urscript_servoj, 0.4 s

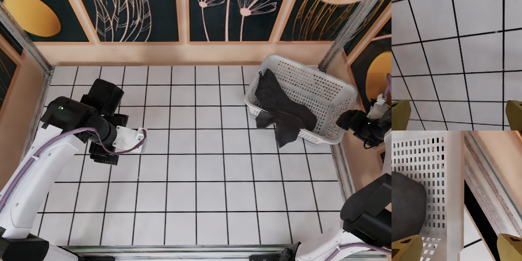R joints -35 114 97 -50 -15 0, 406 -547 125, 45 -2 -89, -48 -85 -23, 60. L joints -22 100 102 -81 -2 77, 328 175 208, 19 -4 -98, -97 17 -20, 78. Camera 56 -39 865, 42 -1 -91, -1 -100 0
servoj([-0.6148, 1.9838, 1.6966, -0.8787, -0.2570, -0.0076]) # right
rq_move(90) # right
servoj([-0.3834, 1.7399, 1.7808, -1.4180, -0.0324, 1.3441]) # left
rq_move(42) # left

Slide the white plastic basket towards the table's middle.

servoj([-0.5917, 2.0188, 1.6656, -0.8194, -0.2356, 0.0291]) # right
rq_move(89) # right
rq_move(44) # left
